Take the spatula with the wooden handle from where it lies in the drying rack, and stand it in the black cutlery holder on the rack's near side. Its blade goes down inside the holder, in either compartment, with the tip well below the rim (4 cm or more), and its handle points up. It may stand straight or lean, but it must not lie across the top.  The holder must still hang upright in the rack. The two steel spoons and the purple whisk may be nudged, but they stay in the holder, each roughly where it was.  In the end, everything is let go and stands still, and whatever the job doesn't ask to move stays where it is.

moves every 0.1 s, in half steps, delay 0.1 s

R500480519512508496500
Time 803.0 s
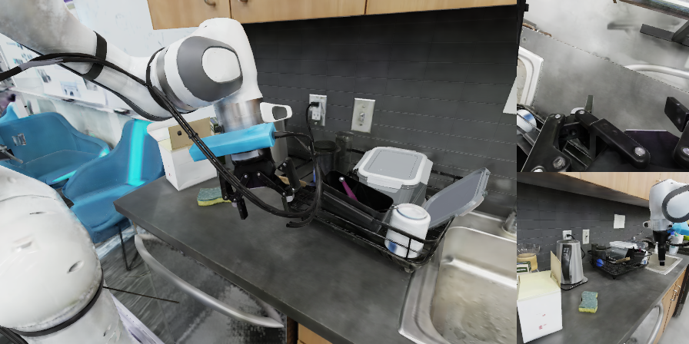C528 R500584355518595473407525527088e408476294

R501460539524516492500
R500440555535524490500
R498426561542528487500
R494422563545530486500
R492424564547530488500
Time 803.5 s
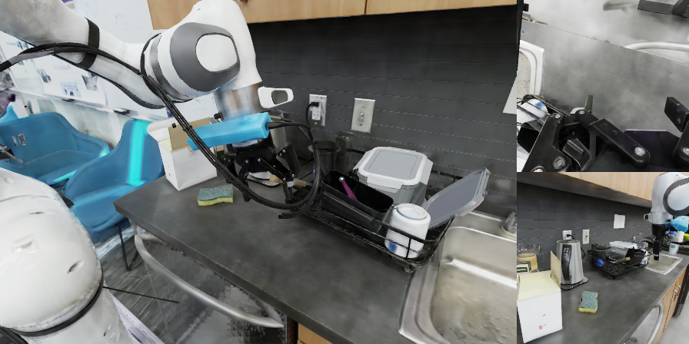C528 R502577362521597486412525541088e405477291

R489432564547530488500
R488438566547530488500
R486450565547530488500
R484458564545530489500
R483468558543528490500
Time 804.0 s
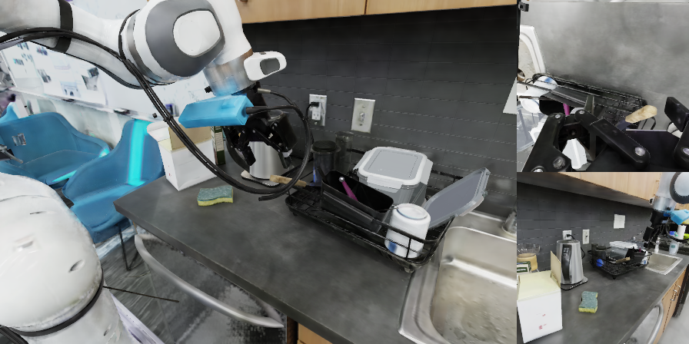C528 R503564375530595509424518562088e400481285

R483476551537526491500
R483482541532522492500
R484490525522514495500
R485492519518512498500
R487492516518512498500
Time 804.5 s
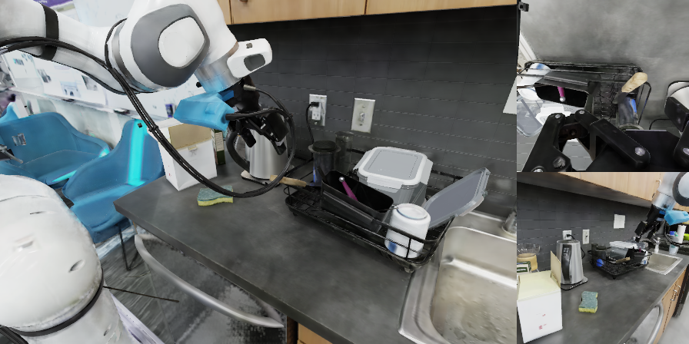C528 R503560384537590523433509574088e397483283

R489492517517512497500
R489492517517512497500
R490494515514510497500
R491494513514510497500
R492496509511510498500
